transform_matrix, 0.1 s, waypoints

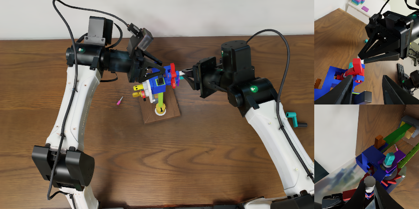R 406 -55 298, 52 61 -60, -66 -15 -73, 11. L 404 24 341, 5 -94 -34, -87 -20 44, 35. Camera 50 42 932, 38 -1 -93, -3 -100 0
right matrix: 0.541 -0.661 0.520 0.406 -0.775 -0.153 0.613 -0.055 -0.326 -0.734 -0.595 0.298; gripper: 0.011
left matrix: 0.483 -0.874 0.045 0.404 -0.278 -0.202 -0.939 0.024 0.830 0.441 -0.341 0.341; gripper: 0.035

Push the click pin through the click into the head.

right matrix: 0.533 -0.664 0.524 0.406 -0.782 -0.152 0.604 -0.055 -0.322 -0.732 -0.601 0.298; gripper: 0.000
left matrix: 0.474 -0.879 0.049 0.410 -0.269 -0.197 -0.943 0.027 0.838 0.434 -0.330 0.340
